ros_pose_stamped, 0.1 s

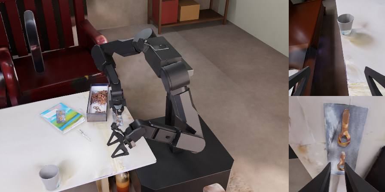R 322 -158 27, -3 -8 -100, 99 -15 -2, 24. L 465 299 183, 85 7 -53, -1 -99 -15, 99. Base. Camera 650 1353 1214, -26 -78 -56, -95 31 0
right_pose: {position: {x: 0.3222, y: -0.1576, z: 0.0274}, orientation: {x: 0.758, y: 0.651, z: -0.038, w: 0.018}}
right_gripper: {position: 0.0237}
left_pose: {position: {x: 0.4654, y: 0.2992, z: 0.1831}, orientation: {x: -0.873, y: 0.042, z: -0.481, w: 0.063}}
left_gripper: {position: 0.0989}
base: {forward: 0.0000, left: 0.0000, turn_left: 0.000}

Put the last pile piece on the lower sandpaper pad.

right_pose: {position: {x: 0.3203, y: -0.1656, z: 0.0658}, orientation: {x: 0.759, y: 0.650, z: -0.039, w: 0.021}}
right_gripper: {position: 0.0246}
left_pose: {position: {x: 0.4655, y: 0.2991, z: 0.1830}, orientation: {x: -0.873, y: 0.042, z: -0.482, w: 0.063}}
